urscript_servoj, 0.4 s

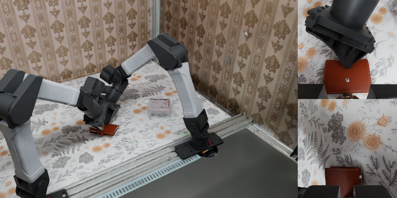R joints 29 114 72 -29 -39 -2, 277 -31 26, -9 67 -73, 59 -56 -59, 0. L joints -54 91 52 -13 -8 -8, 228 18 53, 47 -42 -78, -68 -73 -2, 19. Camera -630 252 762, 74 -39 -55, -47 -88 0
servoj([0.5077, 1.9969, 1.2635, -0.5073, -0.6817, -0.0363]) # right
rq_move(255) # right
servoj([-0.9467, 1.5825, 0.9076, -0.2285, -0.1344, -0.1438]) # left
rq_move(189) # left

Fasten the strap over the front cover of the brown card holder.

servoj([-0.9292, 1.6658, 0.9912, -0.2632, -0.1127, -0.1389]) # left
rq_move(197) # left
